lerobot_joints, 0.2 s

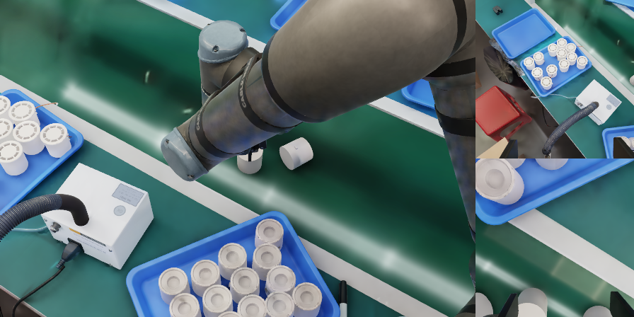R joints -66 -125 -113 -32 90 -138, 553 -124 116, 0 0 -100, 31 95 0, 87. L joints -43 -53 -110 -85 71 43, 371 301 627, 47 3 -88, 1 -100 -3, 87. Camera -74 65 1057, 54 -18 -82, -32 -95 0
{"right_j1.pos": -66.1, "right_j2.pos": -125.1, "right_j3.pos": -113.4, "right_j4.pos": -31.8, "right_j5.pos": 89.9, "right_j6.pos": -137.8, "right_grip.pos": 100, "left_j1.pos": -43.3, "left_j2.pos": -53.1, "left_j3.pos": -110.0, "left_j4.pos": -85.3, "left_j5.pos": 71.1, "left_j6.pos": 42.5, "left_grip.pos": 100}

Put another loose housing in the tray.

{"right_j1.pos": -67.6, "right_j2.pos": -134.1, "right_j3.pos": -94.6, "right_j4.pos": -41.6, "right_j5.pos": 89.8, "right_j6.pos": -147.0, "right_grip.pos": 100, "left_j1.pos": -43.3, "left_j2.pos": -53.1, "left_j3.pos": -110.0, "left_j4.pos": -85.3, "left_j5.pos": 71.1, "left_j6.pos": 42.5, "left_grip.pos": 100}
